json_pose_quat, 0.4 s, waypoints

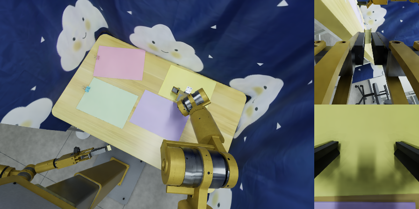R 674 -273 6, 49 0 -87, -1 -100 -1, 85. L 189 -2 30, 66 -75 0, -26 -23 94, 11. Camera 333 -240 893, 22 10 -97, 43 -90 1
{"right": {"position": [0.674, -0.273, 0.006], "rotation": [0.004, -0.967, 0.007, -0.253], "gripper": 0.085}, "left": {"position": [0.189, -0.002, 0.030], "rotation": [0.608, 0.695, 0.131, 0.362], "gripper": 0.011}}

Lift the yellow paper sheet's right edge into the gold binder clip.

{"right": {"position": [0.672, -0.298, 0.005], "rotation": [0.002, -0.967, 0.014, -0.254], "gripper": 0.084}, "left": {"gripper": 0.005}}
